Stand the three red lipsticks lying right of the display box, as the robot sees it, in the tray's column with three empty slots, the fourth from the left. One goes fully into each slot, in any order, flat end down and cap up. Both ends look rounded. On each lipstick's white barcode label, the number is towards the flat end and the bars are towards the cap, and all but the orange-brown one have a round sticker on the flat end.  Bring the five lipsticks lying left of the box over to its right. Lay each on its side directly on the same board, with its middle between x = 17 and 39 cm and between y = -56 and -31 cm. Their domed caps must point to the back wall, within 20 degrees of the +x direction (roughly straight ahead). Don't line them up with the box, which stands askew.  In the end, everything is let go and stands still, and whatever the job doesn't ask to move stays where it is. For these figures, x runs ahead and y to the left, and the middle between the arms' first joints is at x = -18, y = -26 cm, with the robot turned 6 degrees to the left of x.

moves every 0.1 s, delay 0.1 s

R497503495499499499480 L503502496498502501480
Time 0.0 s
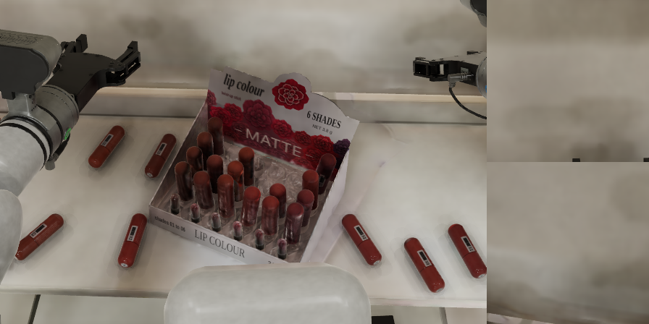C550 R565639411490558581599497514062e581639322 L459635414521524595598498479062e439657302

R495506491499498499480 L506505493496503501480
R488515479497496497487 L512509484493507503488
R484523469494495496500 L519513477489510505500e463486508
R479529460492493495500 L523517471486513507500e458479514
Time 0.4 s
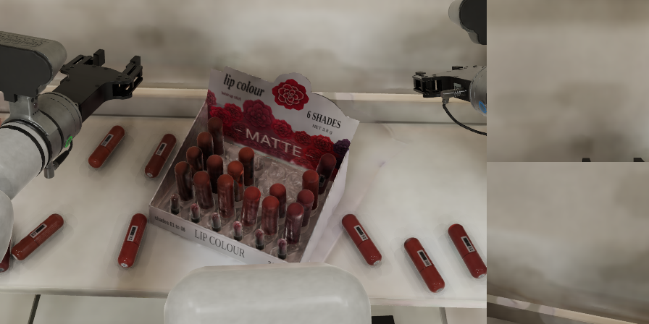C550 R561643405489561579598495518042e581641321 L463639408528533590596498471043e435655304

R478532456491492495500e503509490 L522519467485515510500
R479535455488493496500e506506492 L524520466484515509500
R484536457487494496500 L526520466485515509500
R485536458486494496500 L526520466484515509500
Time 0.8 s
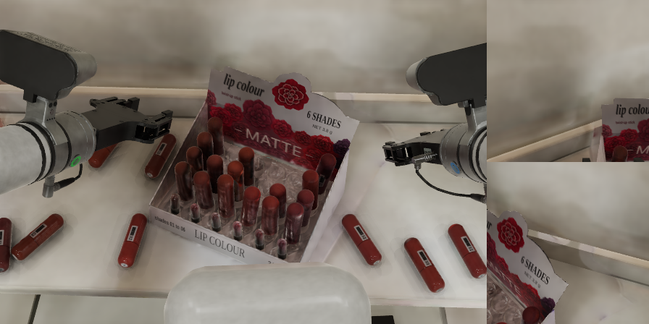C550 R552656388485573567595493529042e580644318 L474648394540555573588500452043e424647312

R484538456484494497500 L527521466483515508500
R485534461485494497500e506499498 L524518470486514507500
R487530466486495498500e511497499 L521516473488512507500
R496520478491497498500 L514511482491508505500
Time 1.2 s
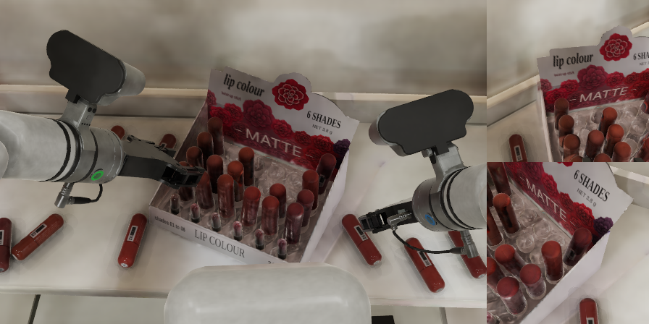C550 R544671371483586549592497538042e580645316 L484656380545574550576496436043e424639321

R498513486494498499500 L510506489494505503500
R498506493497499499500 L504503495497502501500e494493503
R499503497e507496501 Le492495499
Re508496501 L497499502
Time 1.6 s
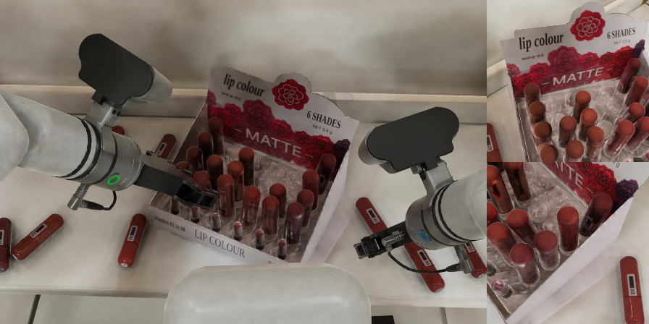C550 R543675366483589542591498540042e581645316 L488659375546579541572494431043e425636325

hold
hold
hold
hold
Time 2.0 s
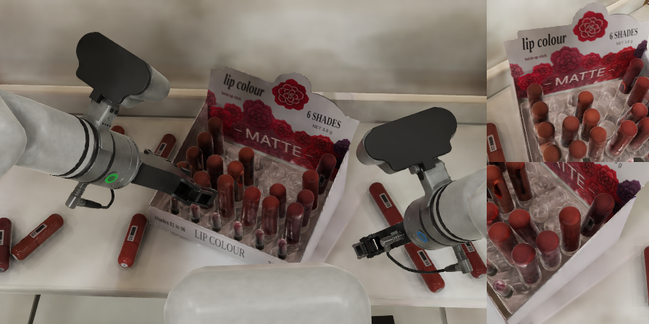C550 R543675366483589542591498541042e583644316 L487659376546579541572494431043e423635325

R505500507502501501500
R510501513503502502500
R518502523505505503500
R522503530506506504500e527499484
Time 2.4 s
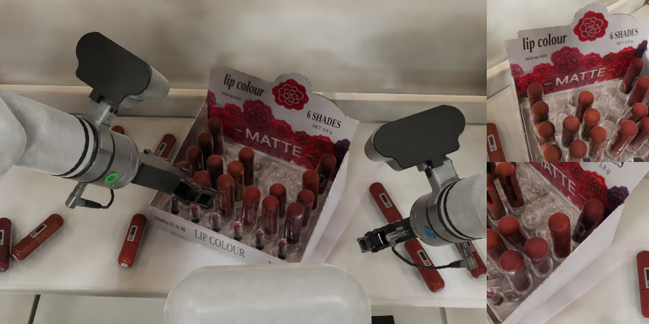C550 R546676370482588545592498539042e585645314 L487659376546579541572494431043e423635325

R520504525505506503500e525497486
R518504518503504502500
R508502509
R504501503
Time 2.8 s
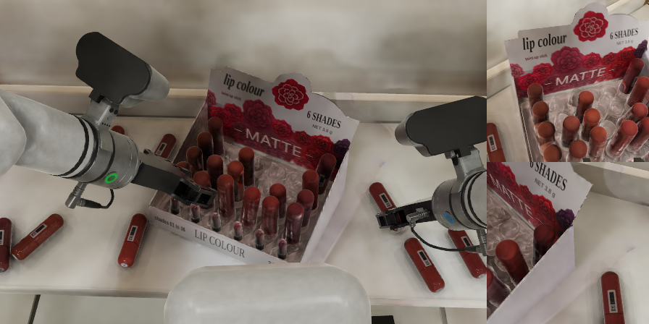C550 R553677379482584551594500533042e592645309 L487659376546579541572494431043e423635325

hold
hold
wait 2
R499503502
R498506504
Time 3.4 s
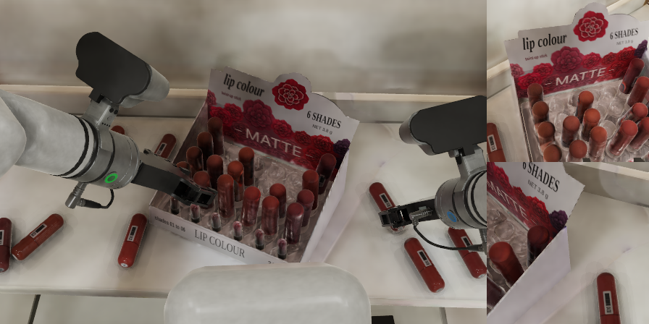C550 R553677379482584552594500533042e592645308 L487659376546579541572494431043e423635325

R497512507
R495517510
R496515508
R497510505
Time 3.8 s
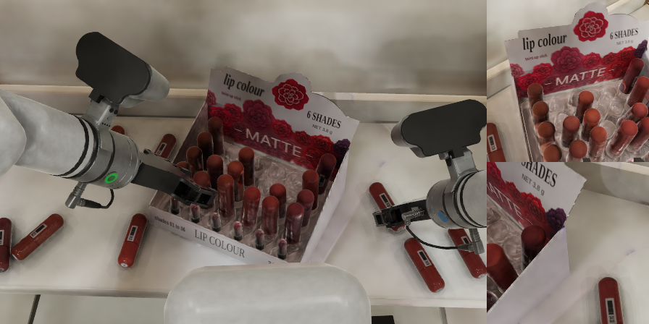C550 R552682383482584552594500533042e591646307 L487659376546579541572494431043e423635325

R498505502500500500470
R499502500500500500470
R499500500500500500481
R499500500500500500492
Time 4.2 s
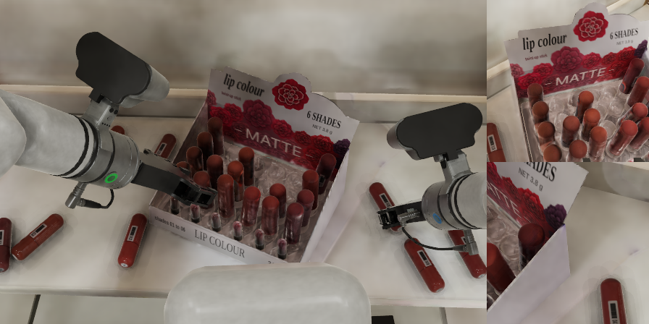C550 R552684383482584552594500533021e591647307 L487659376546579541572494431043e423635325

R499500500500500500492
R499500500500500500492
R499495500 L502499501499500498500
R499490500 L503498503498501496500
R496477499504497502490 L506496506495501490500
R492468498508494505490 L509495509493501486500
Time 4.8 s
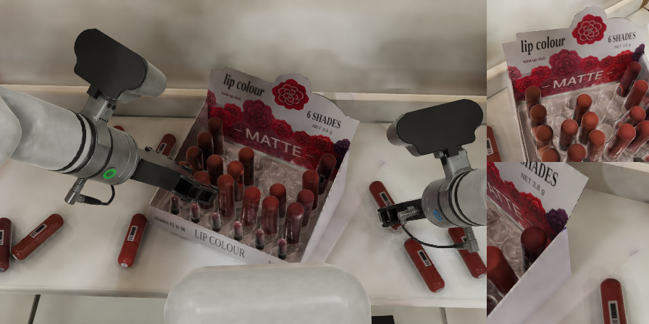C550 R551681383481583552594501534020e591646307 L488658377550578539571489430043e423636324

R487461496512491508490 L512493511490501482500
R484457494515489510490 L515492512488501480500
R476462495518487511490 L517491512488501479500
R470469497519487511490 L519490510489501479500
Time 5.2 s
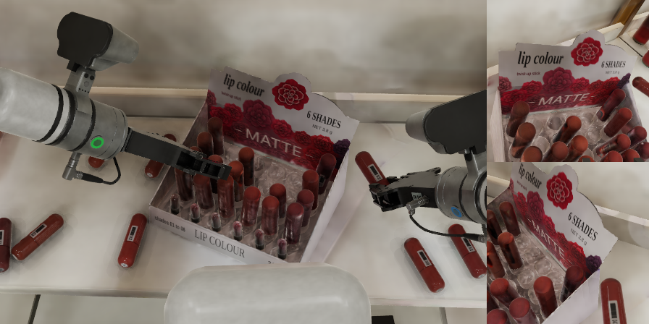C550 R544665382464569563588503548020e593648302 L493655381569567527564463432043e424636324

R461479501518488512490 L521490509488501479500
R454485506519489513490 L522490508488502479500
R455491506516490512490 L521490506490502481500
R461493507514492511490 L519491505491502483500
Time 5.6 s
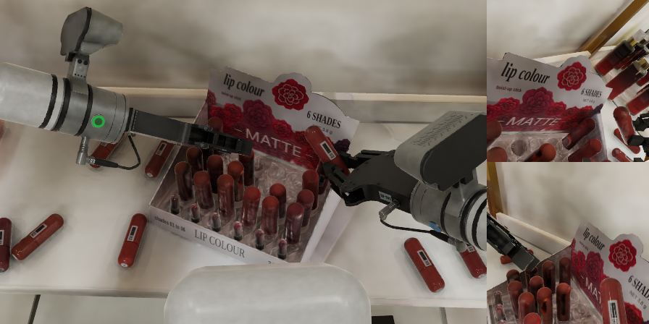C550 R527656384443543570576497565021e588656289 L501651385586548516547436440043e428636326

R473496506509495508490e500502488 L514494503493501489500
R484498503504497506490e510497495 L510496502495501493500
R496499502503499501490 L506497500499501496500
L503499500
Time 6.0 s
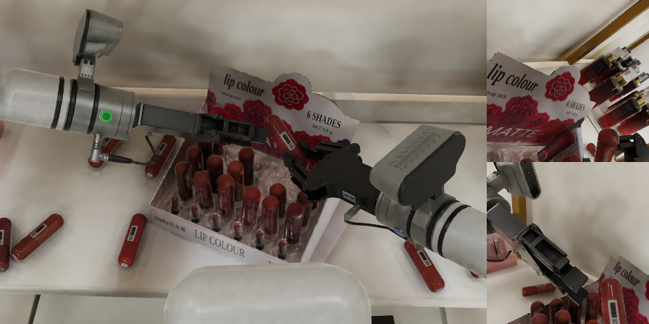C550 R516654386434529569571495570021e586658284 L505648386592537511537425445043e431636328

hold
hold
hold
L504499502
L507499505
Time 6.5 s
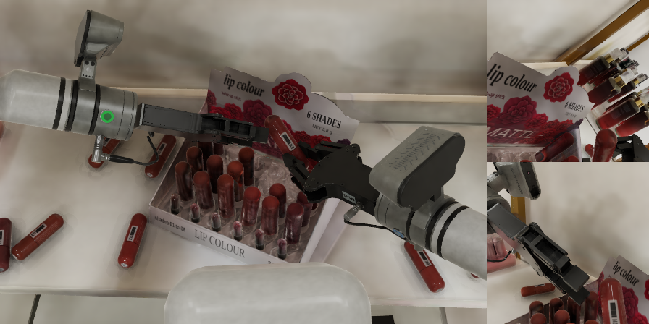C550 R517654386434528570572495570021e586658283 L506648386593536511536425445043e431636328

L512499510
L517499514
L515498512
L510498508
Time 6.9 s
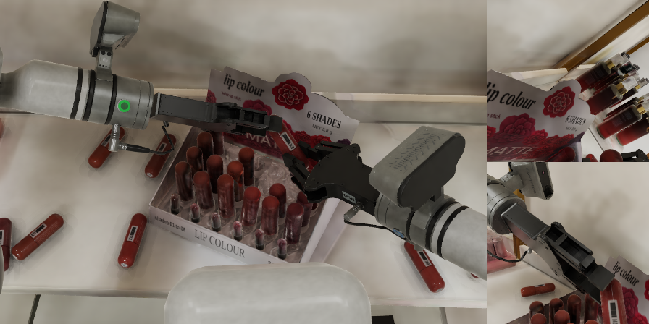C550 R517654386434528570572495570021e586658283 L510648391593536511536425445043e434633331

L505500503499500500472
L502500501499500500472
L500501500500500501483
L501500499500501500495
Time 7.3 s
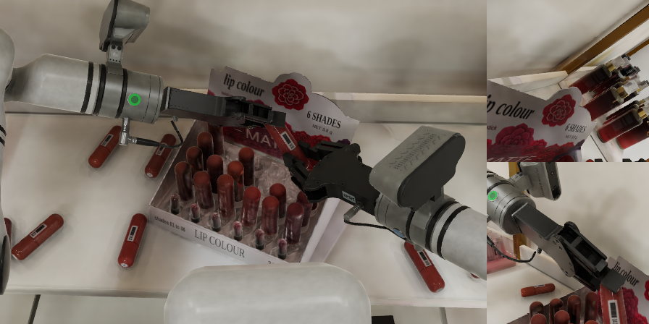C550 R517654386434528570572495570021e586658283 L512647392593536511536424446021e435632332

L500500499500501500495
L500500499500500500495
L500500499500500500505
hold
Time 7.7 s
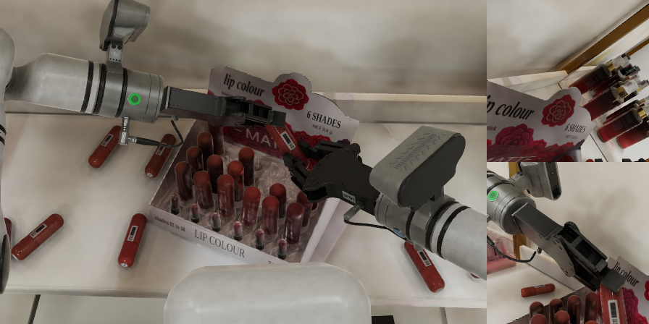C550 R517654386434528570572495570021e586658283 L512647392593536511536424446021e435632332

hold
hold
hold
R500500501500500500514
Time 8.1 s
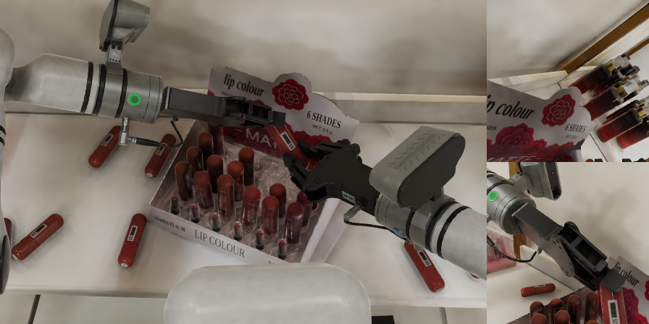C550 R517654386434528570572495570021e586658283 L512647392593536511536424445021e435632332

R500500501500500500511
R500500500500500500507
hold
hold
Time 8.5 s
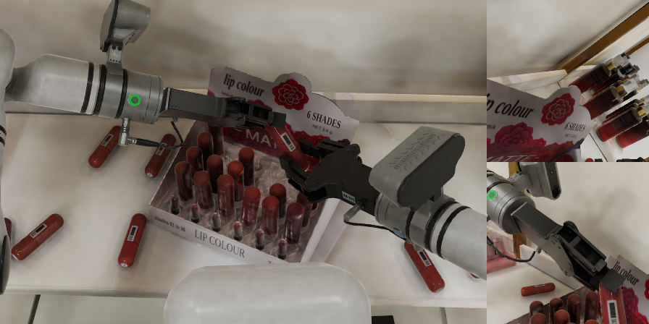C550 R517655386434528570572495570030e586657283 L512648392593536511536424445021e435632332

hold
R503499497 L500500502501499503500
R507498494 L500501503503498505500
R518500491496502498500 L500502505508496511500
R526503489492503496500e523489499 L500505507511493517500
R533509490487506492511e528484511 L501504508515492521500
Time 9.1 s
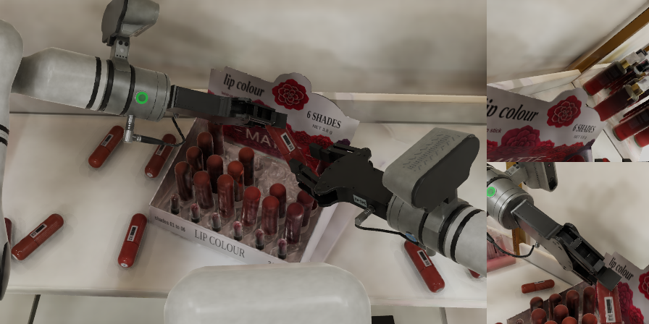C550 R519654383435530570572497569030e588657282 L512649393589543515544430444021e435633331

R539515492483508489511 L500504509517491524500
R541517494481508486507 L501504510518491525500
R541519494479509486500 L502503510518492524500
R539519488480509486500 L504507509516493522500
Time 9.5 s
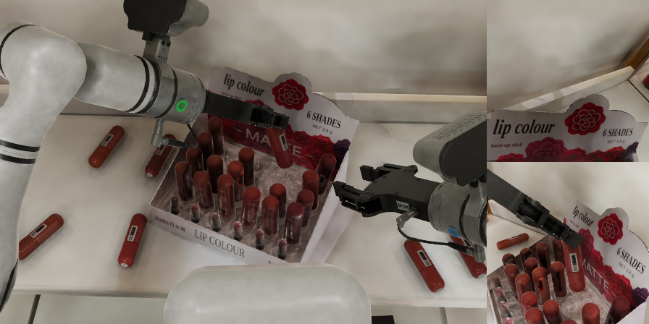C550 R536661379450558564581506558040e600648291 L512652397564565541573467440021e437634331

R538520482480509486500 L504513509514493520500
R537522473480509487500 L504517507510496514500
R536522469481509487500 L504518504507498509500
R532521469483508488500 L501514503503498504500
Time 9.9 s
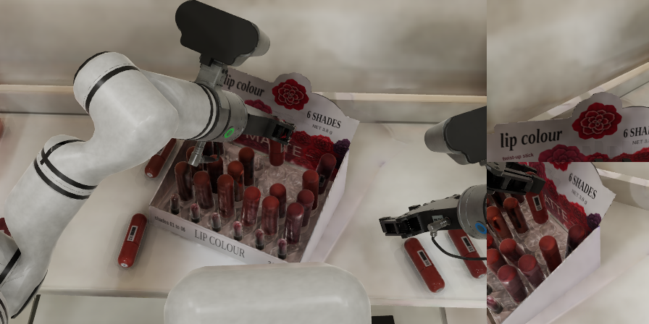C550 R551670369470582548590508543040e606637303 L513659401543570558582497443021e443635332

R527519472485507490500 L502509500
R519513481489505493500 L500504501
R512508488493503495500 L499502500
R505503495497501498500 Le494496502
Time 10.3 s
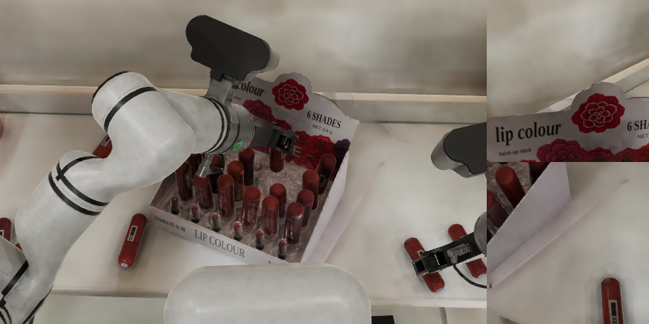C550 R561677359484593533594505533040e607632307 L514662401541570559583499444021e444637330

R501501498e505494500 Le494496502
Re505494499 L498498502
R502500500 L499498502
hold
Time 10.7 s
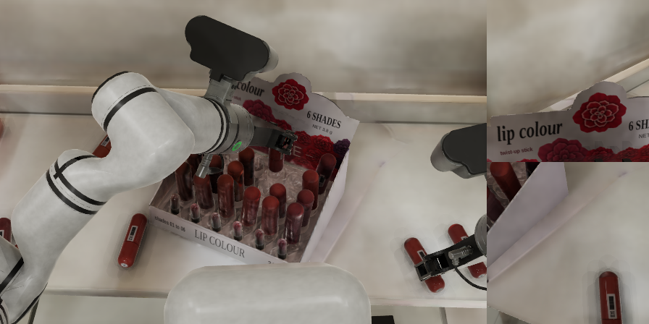C550 R561677358484594532594504533040e608631307 L513662401541569559583500444021e443636331

hold
hold
R500503500 L500503500
R500506501 L499506500
R499505501 L498507500
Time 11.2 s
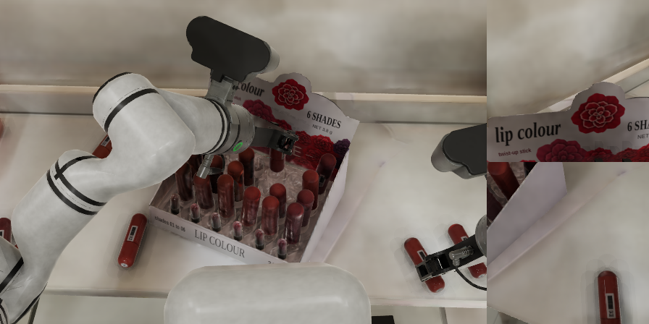C550 R561678358485594532594504533040e608631307 L514662401541569559583500444021e442636331

R498505501 L500505500
R498507502e503498498 L500504500
R498508502e503498497 L500505500
R500507503 L499506500e494499500
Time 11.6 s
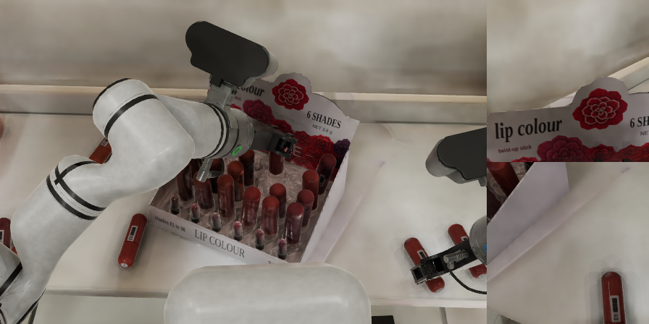C550 R560680359484594531594505533040e608632306 L514664401541569560583500444021e442637330

R500506503 L500506500e494498500
R499506502 L497504501
R499506501 L498506500
R498506501 L499508500
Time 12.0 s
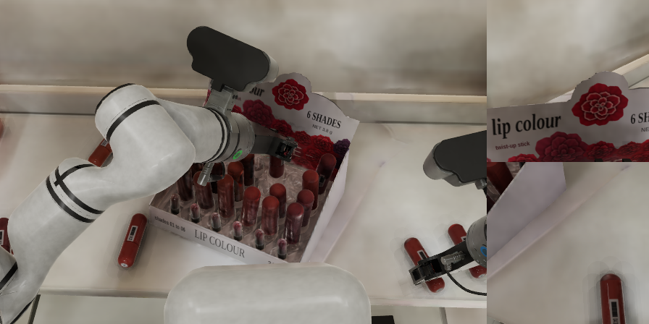C550 R561683360485594532594504533040e608632305 L514665401541569560583500444021e441637330

R498505501 L499508500
R499503501 L499505499
L499502499
hold
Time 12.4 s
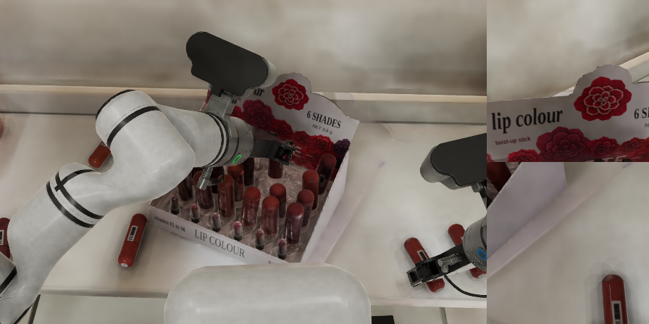C550 R560684360485594532594504533040e608633305 L513667401541569560583500444021e440638329

hold
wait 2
R500500500500500500471 L500501500500500501514
R500500500500500500471 L500500500500500501506
R500500500500500500481
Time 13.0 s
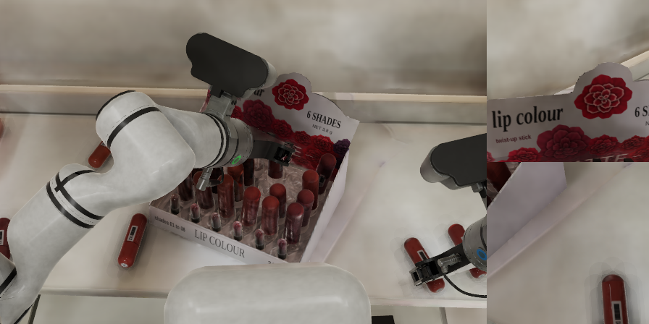C550 R560684360485594532594504533026e608633305 L513667401540569559583500444027e440638329

R500500500500500500492
R500500500500500500492
R500500500500500500492
R499495500 L500498500
R499491501 L500496500
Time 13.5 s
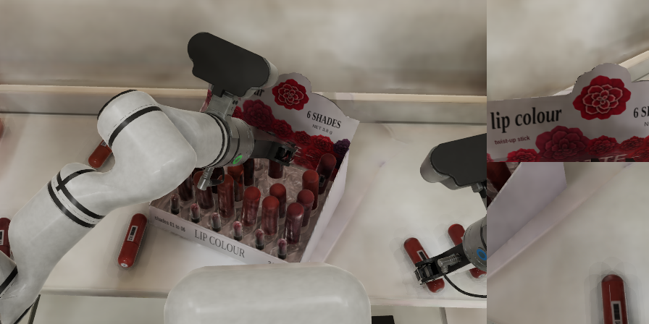C550 R560684360485594531594505533021e608633305 L513667401540570559583500444027e440637329

R492482507504497502490 L500490500
R485476511508495504490 L500485501
R473473517514491506490 L499480499500501497500
R465473522517488508490 L497478496498501495500
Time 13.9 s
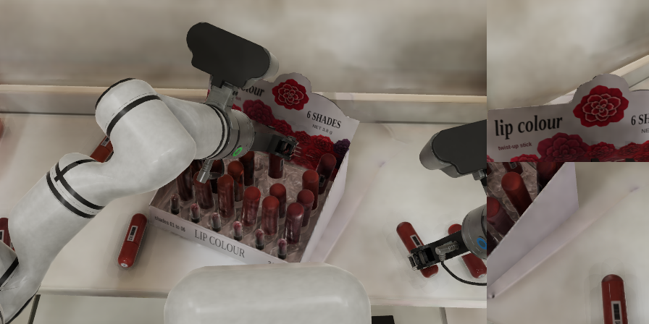C550 R556677363479590538592505538021e608632306 L514663401541570559583499444027e440636331

R461476524519488510490 L492479492495500491500
R459478525520488511490 L491481488492500487500
R457479523520488512490 L487486485490500483515
R457480522520488512490 L486489483489501481515
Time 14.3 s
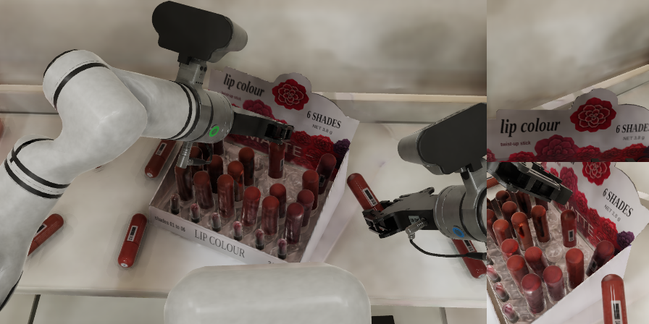C550 R540667374460573556583502556021e606638301 L512655396553567552580480444030e436635330

R457481520521488511490 L486489481489500480510
R458482520521488511490 L487488481489500480500
R463484517518490511490 L490490482490501483500
R468486516515492510490e483515489 L491492484490500485500
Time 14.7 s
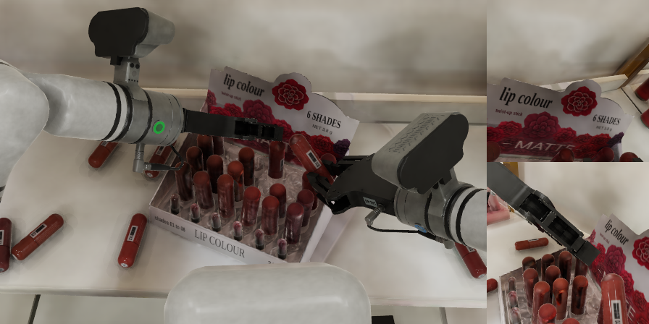C550 R523659383440547565570491570021e600648293 L507649389571557540569450448042e429639324

R477491511510494507490e488510496 L494495489493500489500
R485494506506496506490 L495498494496500493500
R494496503502498503490 L498500497498500497500
R498499501
